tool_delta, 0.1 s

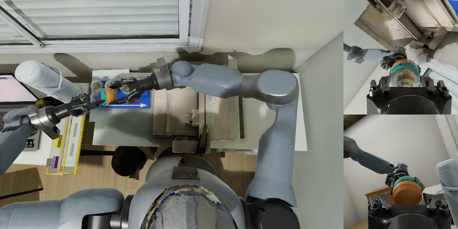R -270 702 236, -94 -7 -33, -33 35 88, 73. L -298 697 231, 91 10 40, -37 59 71, 64. Camera 1002, -4 97 22, 100 5 0

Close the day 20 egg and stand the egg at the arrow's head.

R505500463499492503501 L501503502498501499458
